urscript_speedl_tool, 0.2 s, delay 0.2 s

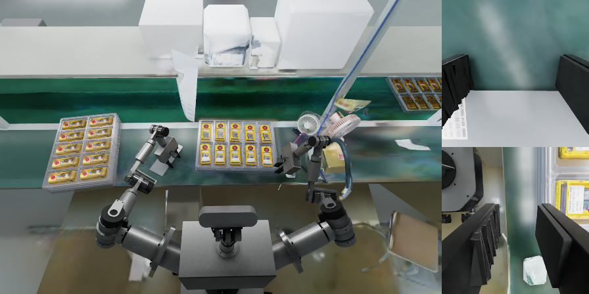R 328 1162 592, -35 94 1, 2 0 100, 30. L -273 1299 709, 23 97 -12, -45 0 -89, 71. Camera 1315, 1 85 53, 100 -1 0

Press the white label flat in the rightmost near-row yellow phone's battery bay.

speedl(in_tool([0.000, 0.000, 0.000, 0.00, 0.00, 0.00]), a=5) # right
rq_move(151) # right
speedl(in_tool([-0.053, -0.010, -0.018, 0.05, -0.03, -0.12]), a=5) # left
rq_move(1) # left
